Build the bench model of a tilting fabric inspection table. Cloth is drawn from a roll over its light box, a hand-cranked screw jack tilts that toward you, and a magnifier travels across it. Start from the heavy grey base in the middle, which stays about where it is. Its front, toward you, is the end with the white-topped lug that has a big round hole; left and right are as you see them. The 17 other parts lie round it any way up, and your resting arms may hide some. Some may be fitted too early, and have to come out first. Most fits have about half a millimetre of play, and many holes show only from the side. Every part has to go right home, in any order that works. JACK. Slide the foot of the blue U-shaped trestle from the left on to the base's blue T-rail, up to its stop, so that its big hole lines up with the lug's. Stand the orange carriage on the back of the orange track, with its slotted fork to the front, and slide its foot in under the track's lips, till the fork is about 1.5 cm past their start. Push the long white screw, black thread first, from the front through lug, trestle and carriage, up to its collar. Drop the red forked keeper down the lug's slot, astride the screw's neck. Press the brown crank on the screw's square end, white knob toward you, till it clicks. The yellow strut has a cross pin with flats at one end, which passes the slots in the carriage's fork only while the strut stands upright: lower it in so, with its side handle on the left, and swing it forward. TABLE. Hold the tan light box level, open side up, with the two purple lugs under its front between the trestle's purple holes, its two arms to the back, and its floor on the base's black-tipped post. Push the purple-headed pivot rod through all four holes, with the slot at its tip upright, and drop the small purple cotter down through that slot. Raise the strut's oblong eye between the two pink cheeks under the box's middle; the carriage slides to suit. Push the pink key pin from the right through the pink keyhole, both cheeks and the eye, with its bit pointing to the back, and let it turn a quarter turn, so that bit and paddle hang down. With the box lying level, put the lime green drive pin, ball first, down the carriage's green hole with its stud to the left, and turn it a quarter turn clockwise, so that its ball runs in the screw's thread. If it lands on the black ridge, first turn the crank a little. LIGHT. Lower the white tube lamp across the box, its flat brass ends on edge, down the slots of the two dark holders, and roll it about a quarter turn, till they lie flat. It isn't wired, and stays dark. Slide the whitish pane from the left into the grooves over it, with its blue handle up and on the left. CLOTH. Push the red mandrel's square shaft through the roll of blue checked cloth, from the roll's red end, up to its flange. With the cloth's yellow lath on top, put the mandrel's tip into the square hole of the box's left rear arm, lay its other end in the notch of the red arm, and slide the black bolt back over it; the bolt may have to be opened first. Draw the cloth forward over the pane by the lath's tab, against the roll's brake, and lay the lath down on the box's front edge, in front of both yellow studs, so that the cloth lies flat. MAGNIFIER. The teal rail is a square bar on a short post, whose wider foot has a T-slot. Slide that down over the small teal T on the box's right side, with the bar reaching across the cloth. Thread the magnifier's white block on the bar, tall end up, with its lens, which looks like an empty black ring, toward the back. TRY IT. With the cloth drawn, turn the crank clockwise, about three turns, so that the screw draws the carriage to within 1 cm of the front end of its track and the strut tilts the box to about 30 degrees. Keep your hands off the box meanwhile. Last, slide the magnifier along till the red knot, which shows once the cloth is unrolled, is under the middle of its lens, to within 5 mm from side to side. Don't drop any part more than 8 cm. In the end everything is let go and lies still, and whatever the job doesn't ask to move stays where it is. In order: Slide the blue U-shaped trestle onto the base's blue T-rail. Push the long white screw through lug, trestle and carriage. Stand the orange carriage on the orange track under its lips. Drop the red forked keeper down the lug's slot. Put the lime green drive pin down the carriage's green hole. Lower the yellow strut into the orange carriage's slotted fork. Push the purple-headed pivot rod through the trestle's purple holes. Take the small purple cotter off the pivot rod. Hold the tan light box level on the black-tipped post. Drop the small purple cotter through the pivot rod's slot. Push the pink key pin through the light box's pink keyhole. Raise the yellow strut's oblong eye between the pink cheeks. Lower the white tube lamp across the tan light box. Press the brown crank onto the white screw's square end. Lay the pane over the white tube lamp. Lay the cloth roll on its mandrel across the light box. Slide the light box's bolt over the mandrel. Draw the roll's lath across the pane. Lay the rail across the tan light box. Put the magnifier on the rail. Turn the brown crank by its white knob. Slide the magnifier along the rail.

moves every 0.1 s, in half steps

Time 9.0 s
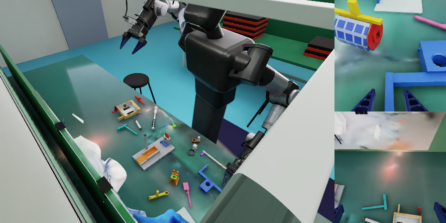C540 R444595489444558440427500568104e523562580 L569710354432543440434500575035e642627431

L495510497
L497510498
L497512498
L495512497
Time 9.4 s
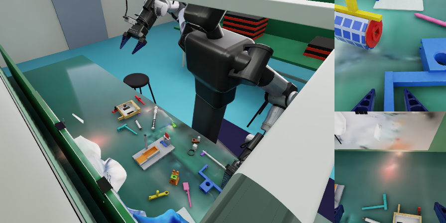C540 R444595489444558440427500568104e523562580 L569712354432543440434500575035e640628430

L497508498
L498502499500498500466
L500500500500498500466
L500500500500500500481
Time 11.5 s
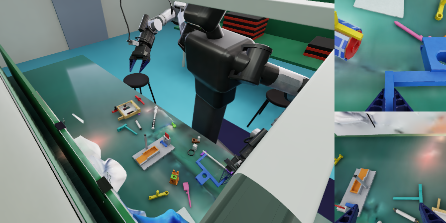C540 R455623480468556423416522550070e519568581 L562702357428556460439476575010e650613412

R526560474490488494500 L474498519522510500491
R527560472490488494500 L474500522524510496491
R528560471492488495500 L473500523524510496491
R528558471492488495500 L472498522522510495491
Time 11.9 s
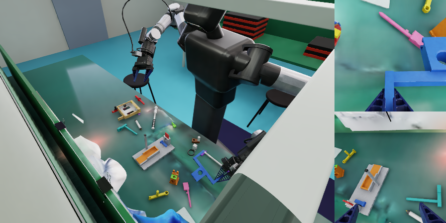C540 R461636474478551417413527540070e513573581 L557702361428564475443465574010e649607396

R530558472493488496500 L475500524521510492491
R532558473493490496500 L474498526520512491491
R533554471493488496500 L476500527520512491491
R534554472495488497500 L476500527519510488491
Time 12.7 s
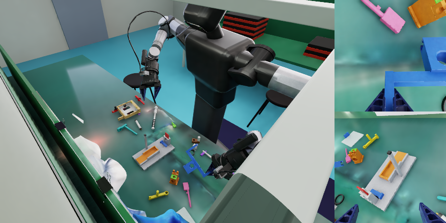C540 R475659462496546411408533522070e502590577 L548702370440580504445455570010e631593367

R536552469500486496500 L479496529515512484492
R534550469501486498500 L479494529513510483491
R534554469501486498500 L480494528512510481492
R532552468503486499500 L478492531512512481491
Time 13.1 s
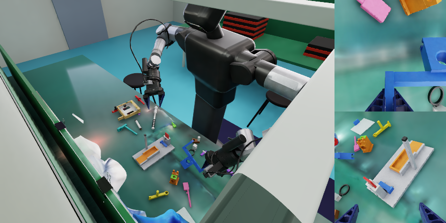C540 R482670456505547412407534513070e498602572 L544701376452586516444456570010e619589358

R531554465503486499500 L477486528512510481491
R531554463503486502500e488560466 L475484529512508481492
R528554463503486502500 L475484529510510480491
R526550462503484502500 L466474531508510479492
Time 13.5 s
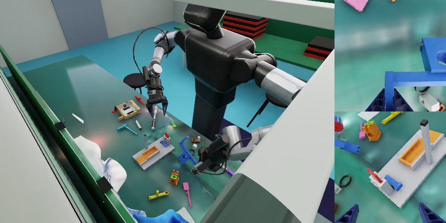C540 R488681448514550414405533503070e495614565 L540698382468591526441459570010e611593356

R525552461505484503500 L459466531507508481492
R525552461504484505500 L459464531509508482491
R524552458506484506500 L458470528506508480491
R522552457507484507500 L454472528501508479491
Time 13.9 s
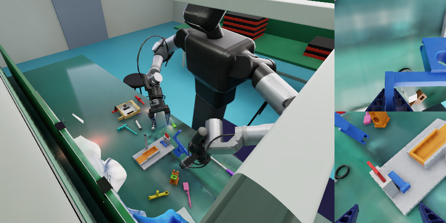C540 R494692440522554419404529493070e492623556 L532691388485594532439466571010e600600354

R522548457507484507500 L455474530501510479491
R512530477505492503500 L456486531501508472491
R504508493e505512492 L460494529500506469491
L474498519500506481492
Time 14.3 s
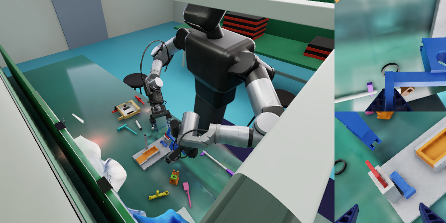C540 R496697436525556421404527489070e491628549 L524688394504594533437477574010e580608355

L480502513497504482491
L484506518497502475491
L478504519498502480491
L489504510499500487491
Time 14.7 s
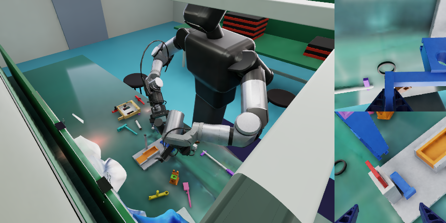C540 R496697436525556421404527489070e491628550 L520689397517594531435487575010e567612360

L493504507499500487492
L495504508497502486491
L494502510498502489491
L495502508498500489491
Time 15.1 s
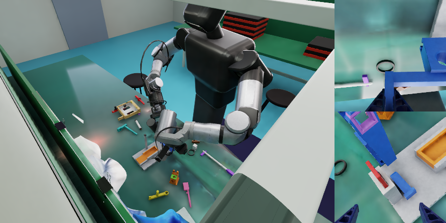C540 R496697436525556421404527489070e491628550 L519689398525592529435494576010e560612363

L493504507498500489491e465486511
L493504507498502489491e465482511
L493504503496502491491
L500502504
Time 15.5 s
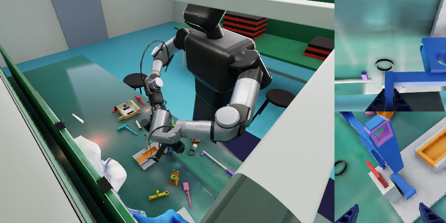C540 R496697436525556421404527489070e491628550 L517690400531591528435499576010e553611365

hold
L503500502
L503500502
L503500502
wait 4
L497510505
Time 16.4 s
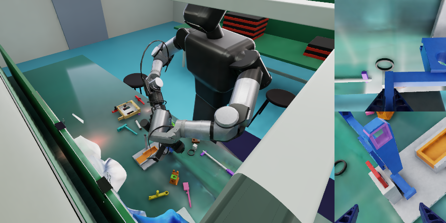C540 R496697436525556421404527489070e491628550 L517690400532591528435500576010e553611366

L494518510
L494514506
L492512505
L491514506
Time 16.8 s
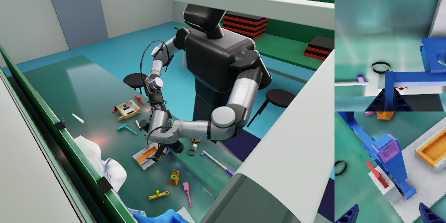C540 R496697436525556421404527489070e491628550 L516693402532590528435500576010e551612368

L491510506e489492502
L492504505e490486501
L491502504
L492502505
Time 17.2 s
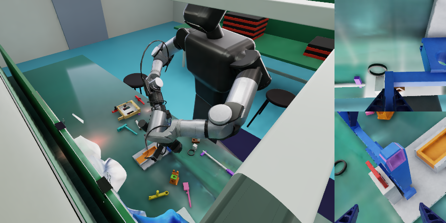C540 R496697436525556421404527489070e491628550 L515694403533590527435500576010e549611369

L491502506
L489502510
L489502510
L493502507
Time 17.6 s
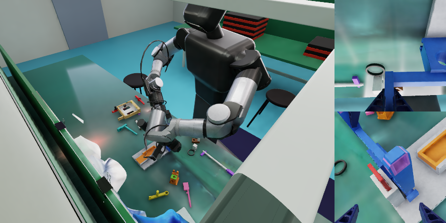C540 R496697436525556421404527489070e491628550 L514694404533590527435501576010e548611370

L495502504
L495502504
L495502504
L495502504
L495502504
L495502504
L495502504
hold
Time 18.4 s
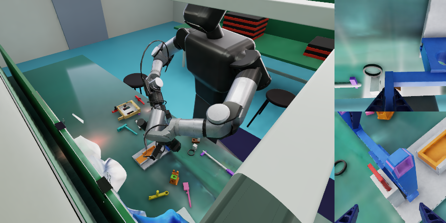C540 R496697436525556421404527489070e491628550 L513694405532591528435500576010e548611370

hold
L505500496
L509500494500496500491
L511500493
L509500496
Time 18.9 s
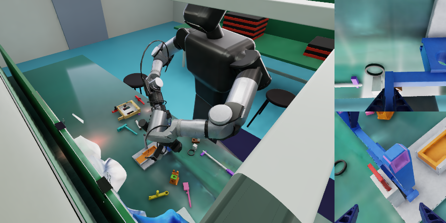C540 R496697436525556421404527489070e491628550 L515694404532591528434500575010e549611368

L506500499
hold
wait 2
L499500497500498500491
L498500496
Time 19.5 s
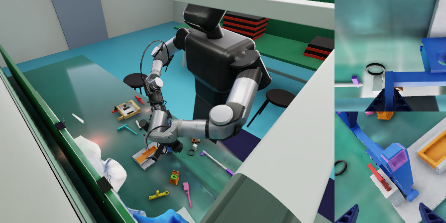C540 R496697436525556421404527489070e491628550 L515694404531591528434500575010e550611368

hold
hold
hold
hold
L500500500
L500502500
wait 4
L498500503
L496500507
L495500508
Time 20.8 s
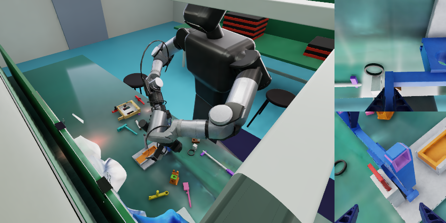C540 R496697436525556421404527489070e491628550 L514694404531591529433500574010e549611368

L493500507
L492500509
L493500507
L497500505
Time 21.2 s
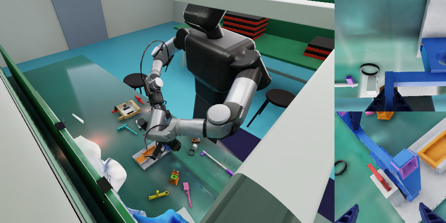C540 R496697436525556421404527489070e491628550 L513694406531591529433500574010e548612370

hold
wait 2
L492500509
L485500516
L484500518
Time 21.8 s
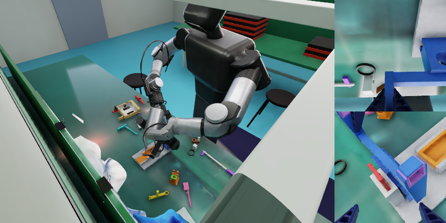C540 R496697436525557421404527489070e491628550 L511694408532591528433500575010e546612371

L485500516
L485502516
R503496495 L487502513
R505494496 L488502516
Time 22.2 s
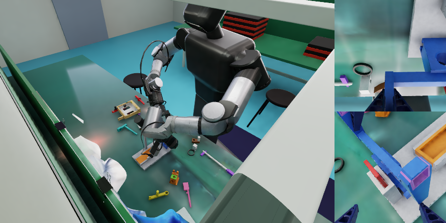C540 R495698437524557422404526490071e491628550 L510694409533590528433501575010e544612373

R506494494 L487502517
R507494493 L485502519
R508492491 L483502520
R508492491 L483502520e487492509
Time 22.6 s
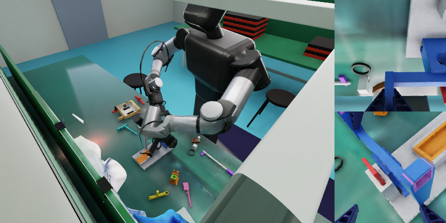C540 R494698437524558422404526490071e491628550 L509694410533590527433502575010e543612374

R508490491 L485504519e491492504
R509488489 L487504517504498505491
R510488488 L488504516504498505491
R512488489 L488504516504498505491
R512488489 L488504516
R510488488 L488504516
R510488488 L488504516
R512488489 L488504516
R512488489 L488504516
R510488488 L488504516
R510488488 L488504516
R512488489 L488504516
R512488489 L488504516
R510488488 L492502512
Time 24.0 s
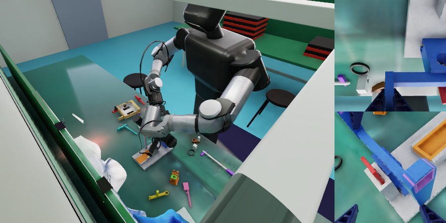C540 R494698438524558422404526490071e491628550 L509694410533590527433502575010e542610374

R510488488 L495502508501500503491
R512488489 L497500505
R510488488 L499500502500500500491
R510488488
R509488489
R509488489 L498500503
R509488489 L498500503
R509488489 L498500503
R508488488 L497500505
R508488488 L497500505
R509488489 L498500503
R509488489 L498500503
R508488488 L497500505
R508488488 L497500505
R509488489 L497500505
R509488489 L498500503
R497488501 L498500503
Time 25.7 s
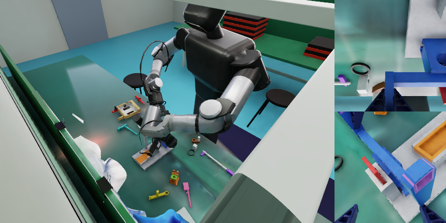C540 R495698438524558422404527490071e491628550 L509694410533590527433502575010e542610374

R488488511 L497500505
R479490515 L497500505
R483496508
R485498509
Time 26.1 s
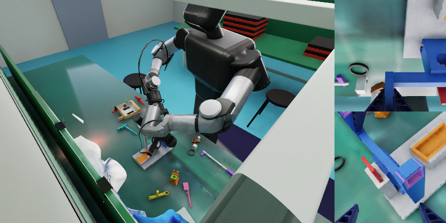C540 R493696440525556421404527488070e491626552 L508694410533591527433502575010e542610374

R486502515
R485504516
R488504511
R488504511
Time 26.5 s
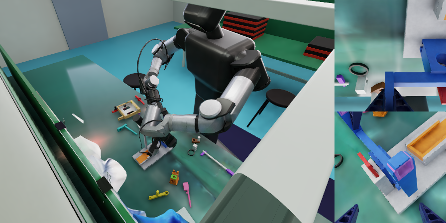C540 R491696442525556421404527489070e491626553 L508694410533591527433502575010e542610374

R488502511
R490504512
R490502512e511506505
R492504509e510506504
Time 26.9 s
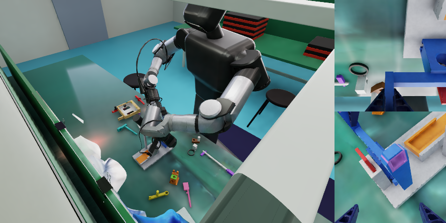C540 R489697443525556421404527489070e492626554 L508694410533591527433502575010e542610374

R494502501
hold
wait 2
L498502503
L495502508502498501491
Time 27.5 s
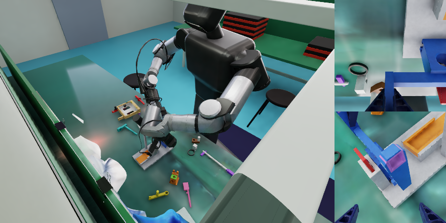C540 R489697443525556421404527489070e493626554 L508694411533590527433502574010e542610375

L496502507
L496502507502496501491
L495502508
L496502507
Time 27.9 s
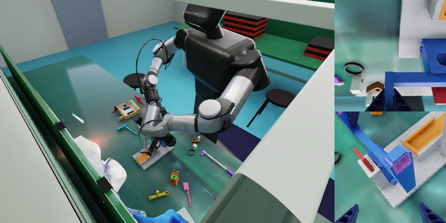C540 R489697444525556421404527489070e493626554 L507694412532590528432501573010e542611375

L498502503
hold
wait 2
L499502502501500503519
L500502500501500503519
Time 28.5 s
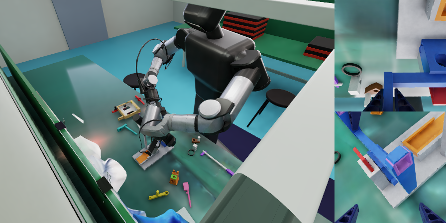C540 R489697444525556421404527489070e493626554 L507694413531591529432500573020e542611375

L503500499500500500514
hold
hold
hold
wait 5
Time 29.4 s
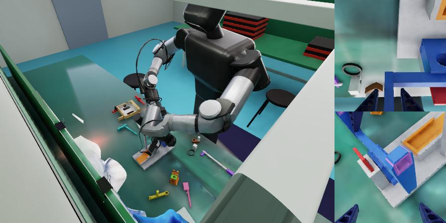C540 R489697444525556421404527489070e492625554 L507694413531591529432500573028e542610375

R497500524506500502482 L494484494
R494502546511502505482 L489470491
R495500561516502508490 L481458485
R496498566519500507500 L481454481501502503500
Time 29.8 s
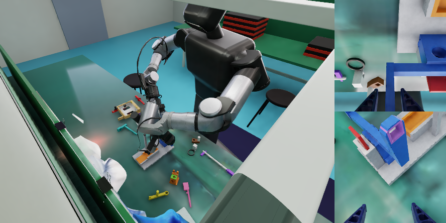C540 R487697454521565427403524493053e491619559 L505688410531591529432500573028e541608374

R496498566519500507500 L480452480
R497500569521500508500 L489470476499510509540
R498498570521500508500 L493490470498518515540
R497498569519502507500e512462529 L498498470498520515525
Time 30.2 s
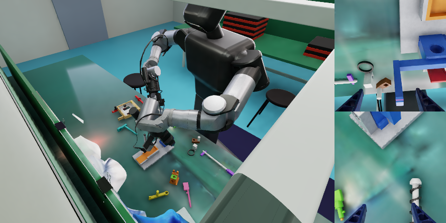C540 R485697469516577438402518498053e491608565 L503683404527593525439496579065e543603371

R497498569519502507500e514466526 L500500474498518515506e517478477
R497498569519502507500 L503502473498518515500e521480475
R495498568519500507500 L505502470496520514500
R495498568521500508500 L504504472498520515500
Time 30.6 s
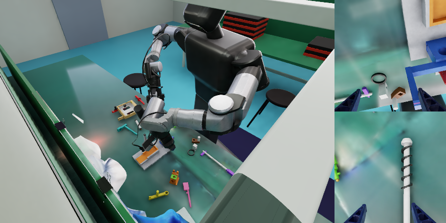C540 R483697484510586450401512501053e492599570 L503683398519596520451492587068e547600366

R494498569521502508500 L507506474498520515500
R497498569519500507500 L507506474498520515500
R495500571519500507500 L507506474498520515500
R495500571521502508500e510468511 L507506474496518514500
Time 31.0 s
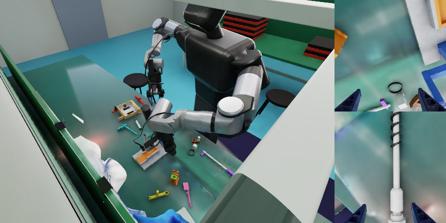C540 R481697499503593463400505504053e493591572 L504684392511598515466490593068e554599361

R497500569521502508500e511470509 L508506477498518515500
R496520559519502507500 L511508471498522518500
R495542553517500506500 L514510466497526519500
R501530529511502502500 L509506482497516512500
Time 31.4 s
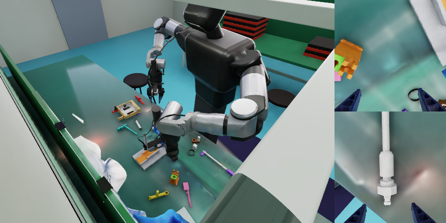C540 R479702511498597476400499505053e495590573 L506685385500599511482489598068e563597357

R504510509 L510506485499516513500
L510510473499524521500
L518514464496526521500
L517512470497528524500
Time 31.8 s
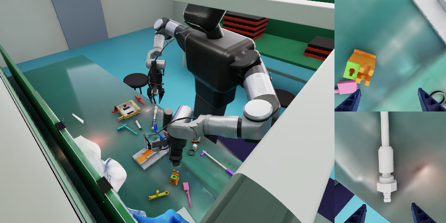C540 R479703511498597477400499506053e495591573 L508687379487599510502490600068e572595353

L518514471497528524500
L520516468496526521500
L522516469497526519500
L522516469498522518500e556498498
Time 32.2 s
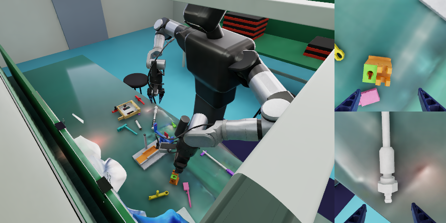C540 R480703511498597477400499506053e495592573 L511690372473596511523495597068e585593351

L517514477499516513500e540502500
L509518486499510509500
L503520492498506506500
L504520490500504504500
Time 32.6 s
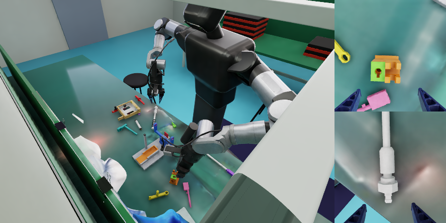C540 R480703511498597477400499506053e495592573 L513693369467594512531499595068e590593351

L503518495501506503500
L505514496
L504512498499502502500
L502514497501504503500
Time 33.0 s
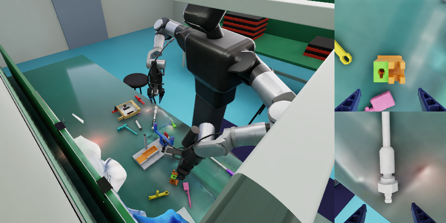C540 R480703511498597476400499506053e495592573 L513695368466593513534500594068e590594351

L504514498
L504512498499502502500
L502508501
L502506504
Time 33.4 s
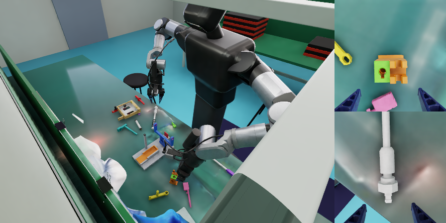C540 R480703511498597476400499506053e495592573 L513696367465593513535501594068e591595352

L502504504
L502504501
L502504501
L502502501
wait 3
R500516496 L496514502
R501530491 L492524505
R498532492 L492526505
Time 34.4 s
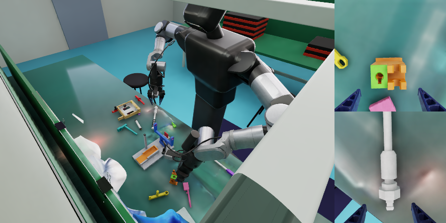C540 R480706510498597476400499506053e496596573 L512700368465593513536500593068e589597352

R498518496 L496514500
R498514499 L497510501
R497516498 L496512500
R497516498 L496512502
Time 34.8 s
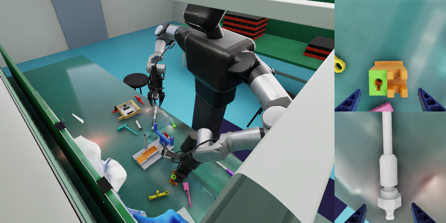C540 R480710509498597476400499506053e497601572 L511702368465593513535500594068e588600352

R497514498 L496510500
R498512499 L497508501
R498510499 L498508499
R498510499 L497508501
